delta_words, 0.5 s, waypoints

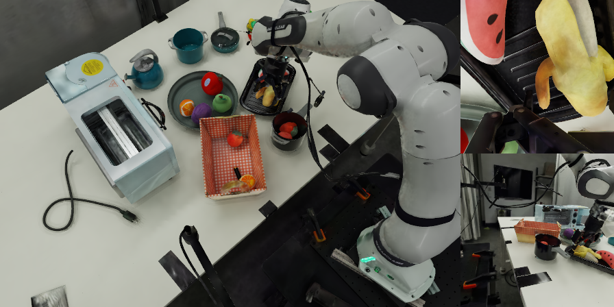R 111 1014 730, -21 93 -30, 71 -6 -70, 81. Camera 1059, -1 89 45, 100 1 0

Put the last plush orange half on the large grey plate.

R left 19 up 56 near 34 tipaway 0 open 1
